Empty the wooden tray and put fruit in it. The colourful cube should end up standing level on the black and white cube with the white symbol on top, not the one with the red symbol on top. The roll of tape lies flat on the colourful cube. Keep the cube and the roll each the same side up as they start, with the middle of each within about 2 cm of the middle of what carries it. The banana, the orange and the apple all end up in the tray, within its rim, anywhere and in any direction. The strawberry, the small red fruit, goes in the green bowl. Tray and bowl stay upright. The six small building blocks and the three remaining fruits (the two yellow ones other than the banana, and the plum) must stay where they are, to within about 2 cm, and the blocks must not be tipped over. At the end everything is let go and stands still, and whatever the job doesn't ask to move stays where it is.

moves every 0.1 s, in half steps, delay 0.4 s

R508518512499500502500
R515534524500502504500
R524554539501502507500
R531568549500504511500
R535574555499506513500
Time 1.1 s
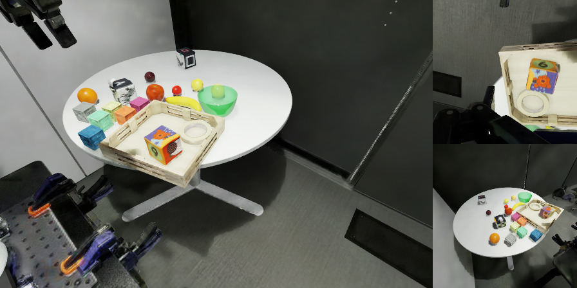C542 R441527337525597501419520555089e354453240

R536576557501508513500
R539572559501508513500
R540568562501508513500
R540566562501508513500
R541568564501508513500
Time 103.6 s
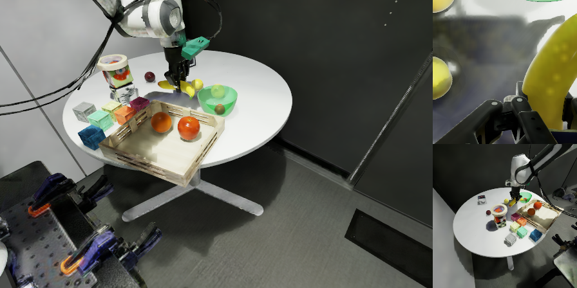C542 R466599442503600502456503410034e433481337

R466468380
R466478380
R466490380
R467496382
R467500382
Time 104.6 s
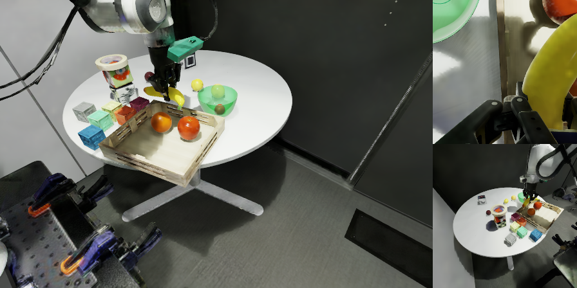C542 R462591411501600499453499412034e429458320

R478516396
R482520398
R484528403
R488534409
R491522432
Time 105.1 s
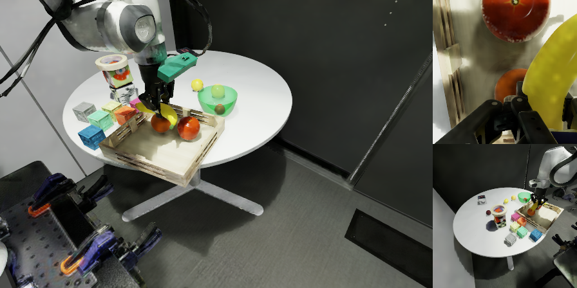C542 R457597393500600499452499412034e427452313

R494526449
R498528466
R498532475
R497532483
R495532491
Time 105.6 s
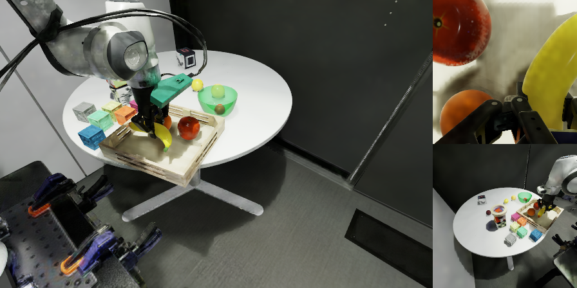C542 R454604378500600499452499412034e427451311

R497528497
R498524499
R499522502
R502520505
R504520506
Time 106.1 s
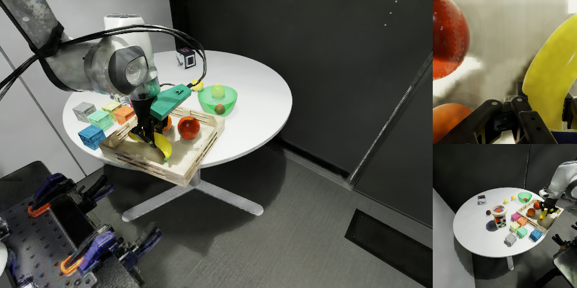C542 R454610374500600499454499411034e429453312

R506518507
R506512507
R506508507
R506504507
R506502507
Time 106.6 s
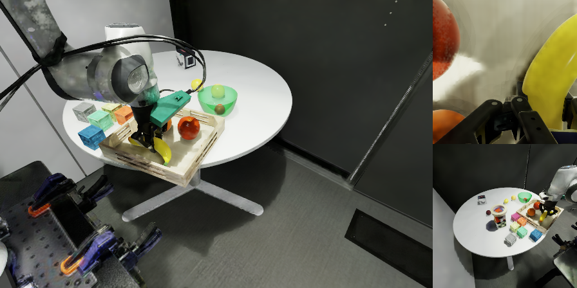C542 R453614373500600499454499411034e430455314

R506500507
R506500507
R504500506500500500523
R503502503500500500523
R502502501500500500523
R500502500500500500515
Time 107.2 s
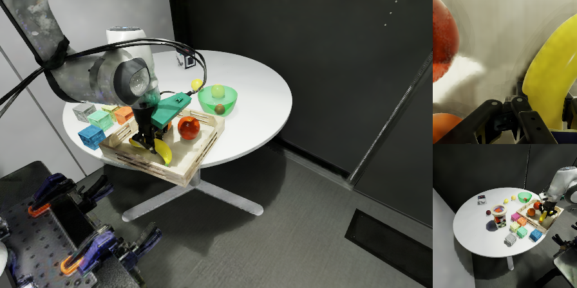C542 R453615373500600499454499411034e431456315

R499500497500500500506
hold
hold
hold
hold
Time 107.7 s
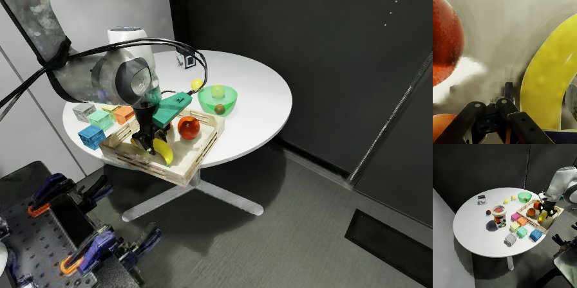C542 R454615374500600500454500411056e431456315

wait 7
R498472499
R498444499
R498406499
R499374493
R499354482
R498346475496498500500
R495362472493496501500
R493382471493496501500
R491422472493494501500
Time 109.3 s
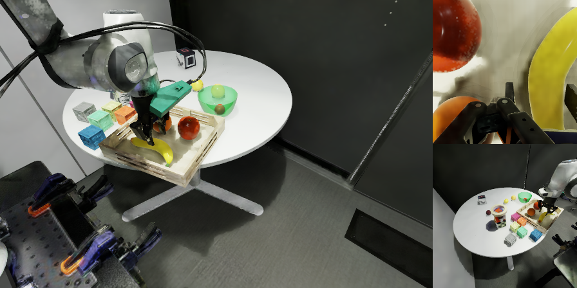C542 R454605377500600502452502412056e427451310

R489456475495494502500
R488482477497496503500
R488494482498496505500
R491496485498496505500
R494494489498496505500
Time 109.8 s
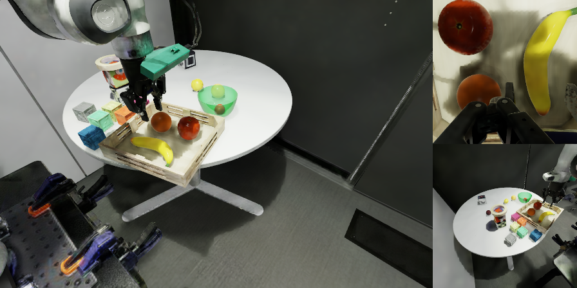C542 R455584377502600501452502412056e413441301

R495492491
R496492494
R499494497
R500496500
hold
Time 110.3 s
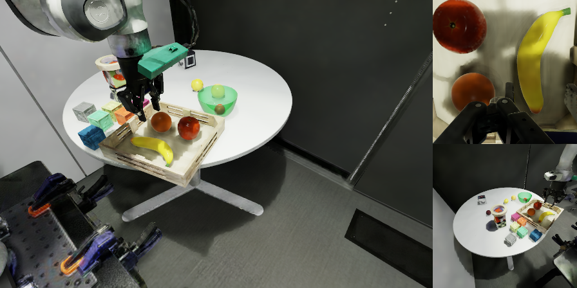C542 R454583374500600500452500412056e411440299

hold
hold
hold
hold
hold
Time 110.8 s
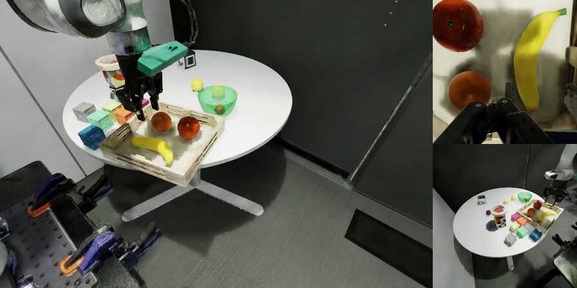C542 R454582374500600499454499411056e410439299

hold
hold
hold
hold
hold
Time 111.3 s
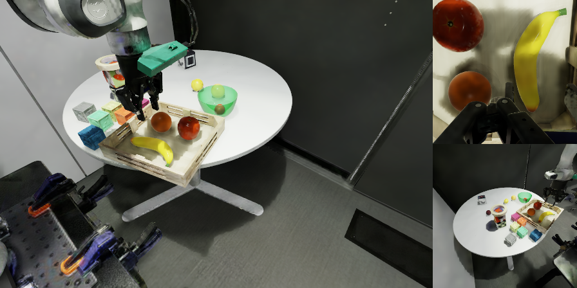C542 R454582374500600499454499411056e410439299

hold
hold
hold
hold
hold
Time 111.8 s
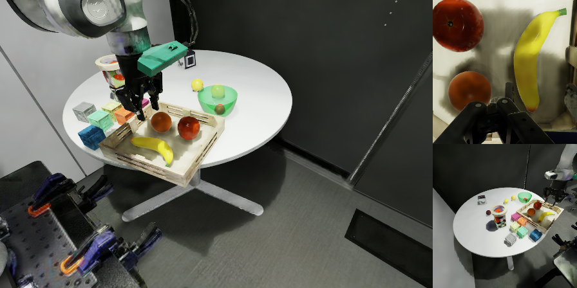C542 R454582374500600499454499411056e410439299

done
